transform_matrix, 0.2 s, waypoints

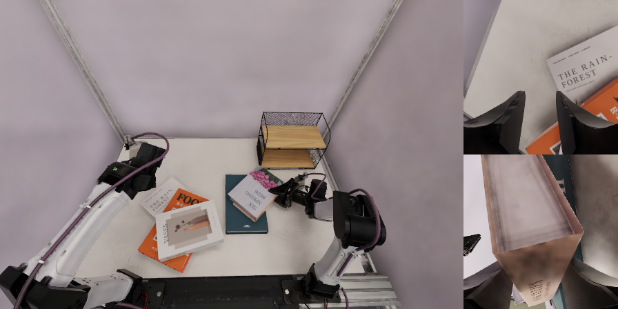R 357 -211 64, 56 78 -28, -18 -21 -96, 45. L 297 301 245, 57 50 -66, 43 -86 -28, 36. Camera -68 1 836, 64 -4 -77, -2 -100 3
right matrix: 0.806 -0.179 0.565 0.357 -0.592 -0.213 0.777 -0.211 -0.019 -0.961 -0.277 0.064; gripper: 0.045
left matrix: 0.701 0.431 0.569 0.297 0.125 -0.859 0.497 0.301 0.703 -0.277 -0.655 0.245; gripper: 0.036

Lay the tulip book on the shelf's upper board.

right matrix: 0.803 -0.184 0.567 0.356 -0.595 -0.214 0.774 -0.211 -0.021 -0.959 -0.281 0.064; gripper: 0.033
left matrix: 0.698 0.426 0.575 0.297 0.119 -0.861 0.494 0.301 0.706 -0.277 -0.652 0.244
